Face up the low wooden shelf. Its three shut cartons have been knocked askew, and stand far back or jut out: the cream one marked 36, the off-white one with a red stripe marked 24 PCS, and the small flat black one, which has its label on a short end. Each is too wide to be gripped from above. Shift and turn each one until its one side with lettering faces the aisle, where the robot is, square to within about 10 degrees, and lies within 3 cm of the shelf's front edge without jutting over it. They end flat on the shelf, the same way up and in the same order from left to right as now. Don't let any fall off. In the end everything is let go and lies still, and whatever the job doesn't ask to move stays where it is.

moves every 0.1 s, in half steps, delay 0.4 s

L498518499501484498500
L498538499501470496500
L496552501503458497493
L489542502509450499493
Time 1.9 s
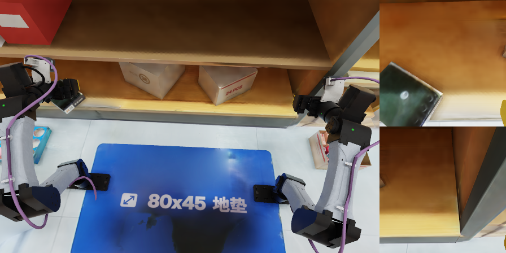C562 R609652361505553584600499495093 L387653378504555583600501494093

L479530505515444501490
L472526507516440501494
L470528507518438502491
L470528507518438502494
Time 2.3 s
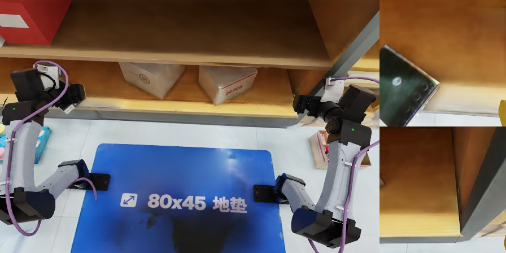C562 R609652361505553584600499495093 L389664377495560580600500506087

L473510505519450500500
L475510506517454500493
L477512505515456499493
L483520505513460500500
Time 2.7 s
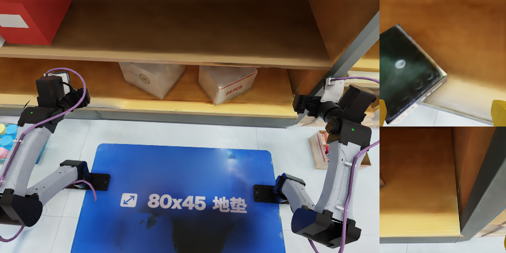C562 R609652361505553584600499495093 L389673377476559577596503528075

L486514504510470501500
L485512501510474501494
L487506500510476501494
L491512501508476501500
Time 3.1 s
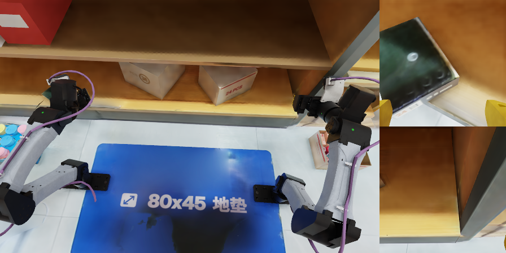C562 R609652361505553584600499495093 L387677377461556573589502546069

L493516502506478502500
L492518499506478502500
L492516497508478503500
L492510497506484502500
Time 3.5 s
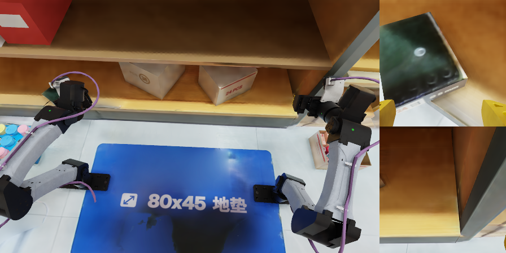C562 R609652361505553584600499495093 L386679377454555570584502554063

L492504497506488502500
L492500497506490502500
L494500498505492504500
L494502498503494503500
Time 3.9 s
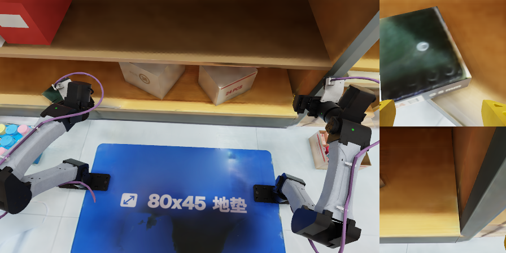C562 R609652361505553584600499495093 L386681377449554567580501560063

L496502499502496505500
L496502499
hold
hold
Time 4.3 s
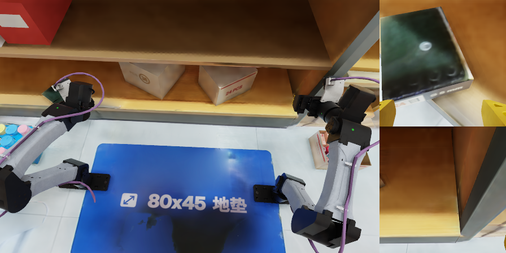C562 R609652361505553584600499495093 L385681377447553566578500562063

hold
hold
hold
hold
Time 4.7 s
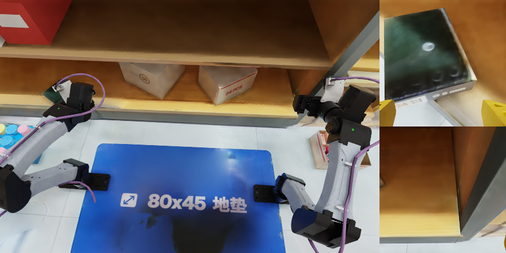C562 R609652361505553584600499495093 L385681377446552566578501563063

L500518500498488499500
L498534499500478500500
L496546499500468500500
L487548495502462501500
L479542495504462501500
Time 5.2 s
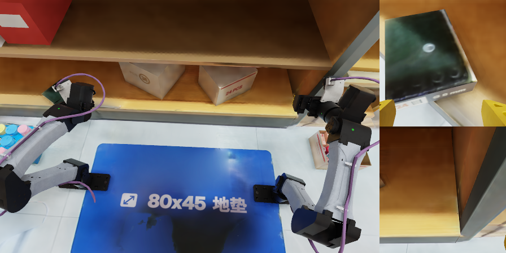C562 R609652361505553584600499495093 L385681377445552566577501564063

L474540495504464501500
L465524505504474501500
L453510513504484501500
L447498518504496501500
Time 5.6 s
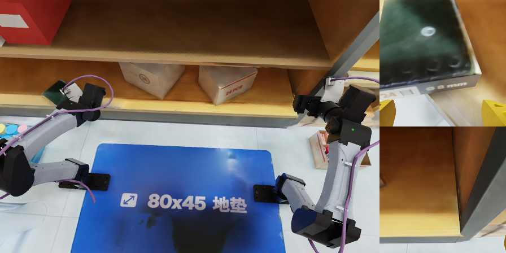C562 R609652361505553584600499495093 L385691379436552556567502574063

L447496518501510503500
L455494520498522499500
L459488526501528498500
L465488532501532498500
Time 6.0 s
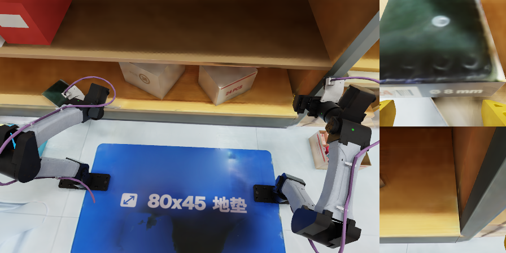C562 R609652361505553584600499495093 L380695380430551550558500581063

L470490536501534498500
L479488537501534498500
L481488536501532498500
L495488528501528498500
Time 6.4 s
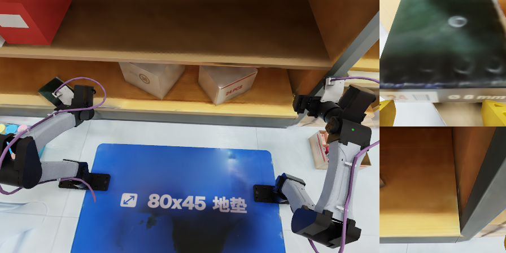C562 R609652361505553584600499495093 L371696381432551553562501578063

L504488520501522498500
L527486497503516499500
L541482472503512497500
L555472481506512500488
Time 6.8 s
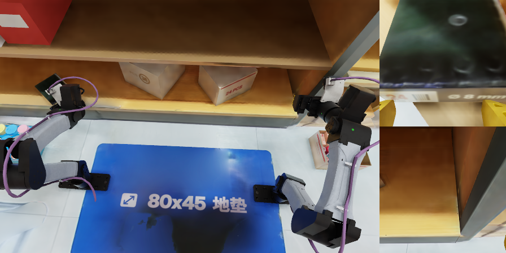C562 R609652361505553584600499495093 L366696384438552559569502572063

L559464499508510503488
L553468523508508507472
L550462539509506510478
L544464557514506509468
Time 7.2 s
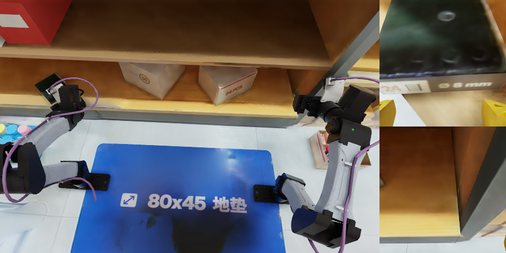C562 R609652361505553584600499495093 L371693384442550565575500566058

L540464573520508509479
L521476581523510506481
L508480587525512507491
L494482589525512507500
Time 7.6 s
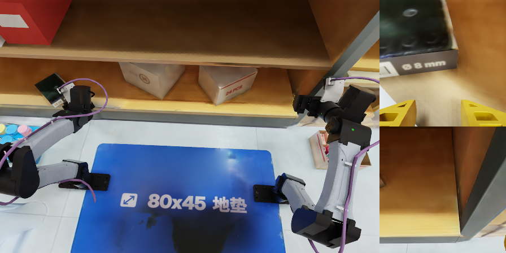C562 R609652361505553584600499495093 L381693387445548568579504561020

L489486587524514504500
L474484569518514502500
L463486553513514500500
L466488520506520500500
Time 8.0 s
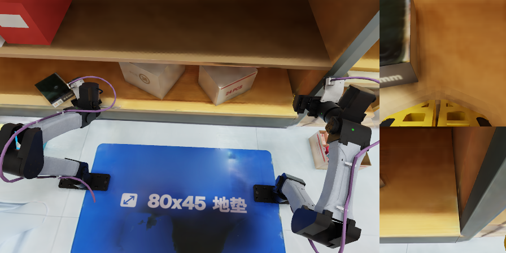C562 R609652361505553584600499495093 L383695398445540573581504559000

L475490498504526499500
L484490480504536501500
L486492468499542502500
L487492466499546502500
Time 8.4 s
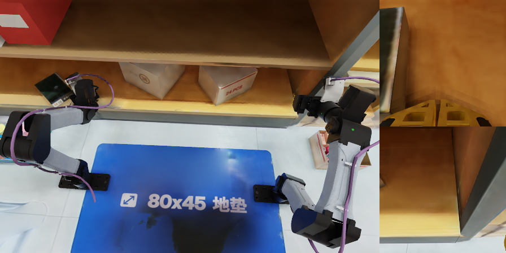C562 R609652361505553584600499495093 L376695403446535576582500558000

L490492469499552502500
L493492472499556502500
L498492474501558503500
L505492474501562503500
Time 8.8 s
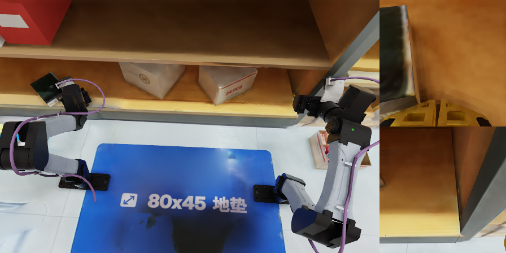C562 R609652361505553584600499495093 L371695398454535582587500549000

L507490475502564501500
L507490475502566501500
L511490474502566501500
L514490477502564501500
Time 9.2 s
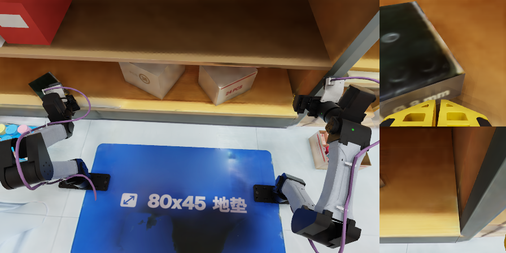C562 R609652361505553584600499495093 L364695391468535588594499534000

L517488482502562501500
L523488493503550499500
L528488499503538499500
L556482498503528499500
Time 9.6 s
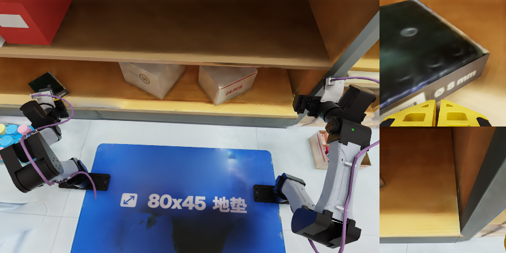C562 R609652361505553584600499495093 L358696386486535593599499516000

L574480494503522499500
L562470475499516497514
L539466454494510498505
L507468437489502496509
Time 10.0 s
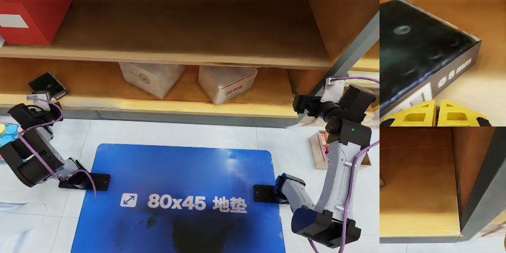C562 R609652361505553584600499495093 L359696385498535594600499502000

L496470431482502496505
L503470450489508496506
L503472461491514497517
L504480465491516495517
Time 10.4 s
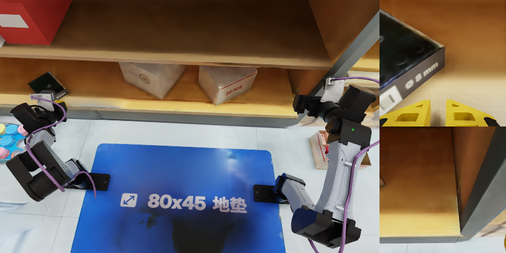C562 R609652361505553584600499495093 L365692380500537593600500500006

L497476467491514497509
L502472477495516496500
L505480487497516497515
L505486493499516496515
